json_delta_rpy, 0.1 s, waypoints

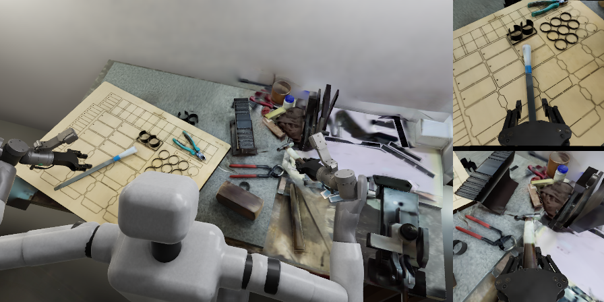R 477 -330 104, 62 46 -64, 59 -81 0, 25. L 330 449 94, 45 -49 -75, -74 -68 0, 43. Camera -220 -187 1194, 53 10 -84, 20 -98 0

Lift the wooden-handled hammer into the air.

{"right": {"position": {"x": -5.8, "y": 80.4, "z": 50.0}, "rotation": {"roll": -0.6, "pitch": -4.2, "yaw": 13.6}, "grip": 0.00}, "left": {"position": {"x": 0.1, "y": 0.0, "z": 0.0}, "rotation": {"roll": -0.3, "pitch": -0.2, "yaw": 0.1}, "grip": 0.60}}
